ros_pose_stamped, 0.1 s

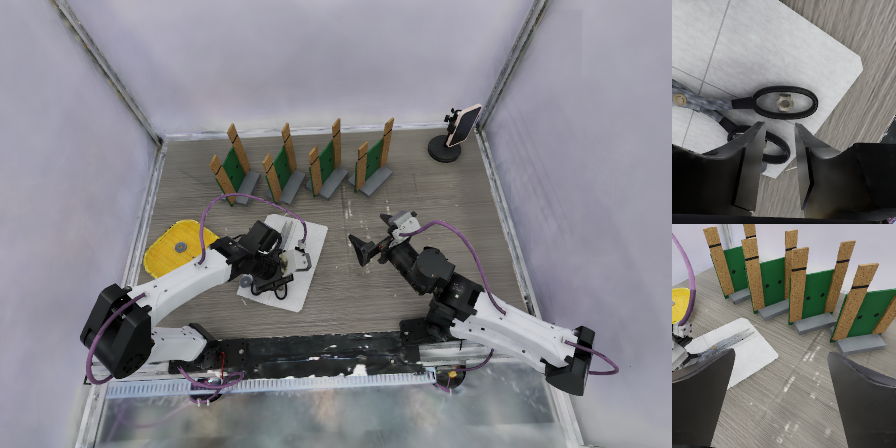R 208 -137 242, 86 50 1, 50 -86 0, 87. L 168 118 54, 3 -38 -92, -99 -11 1, 27. Camera -154 -35 977, 46 -3 -89, -11 -99 -2
right_pose: {position: {x: 0.2081, y: -0.1367, z: 0.2416}, orientation: {x: -0.679, y: -0.183, z: -0.686, w: 0.187}}
right_gripper: {position: 0.0870}
left_pose: {position: {x: 0.1682, y: 0.1179, z: 0.0542}, orientation: {x: 0.733, y: -0.651, z: 0.143, w: 0.135}}
left_gripper: {position: 0.0270}

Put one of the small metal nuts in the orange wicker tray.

right_pose: {position: {x: 0.2082, y: -0.1367, z: 0.2418}, orientation: {x: -0.679, y: -0.183, z: -0.686, w: 0.187}}
left_pose: {position: {x: 0.1664, y: 0.1117, z: 0.0441}, orientation: {x: 0.732, y: -0.653, z: 0.147, w: 0.130}}
left_gripper: {position: 0.0266}
